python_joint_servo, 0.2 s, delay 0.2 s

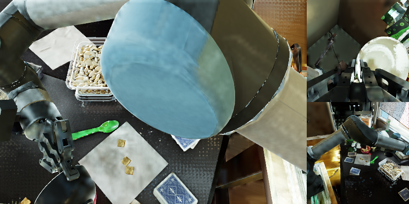R joints -196 -26 51 -20 -57 -133, 576 118 154, -65 75 7, 46 47 -76, 8. Camera 417 169 553, 3 -46 -89, -100 -7 0
arm.servo_j([-3.415, -0.460, 0.893, -0.355, -0.990, -2.325])
arm.gripper.move(0.008)

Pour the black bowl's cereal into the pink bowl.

arm.servo_j([-3.464, -0.623, 1.079, -0.593, -1.008, -2.350])
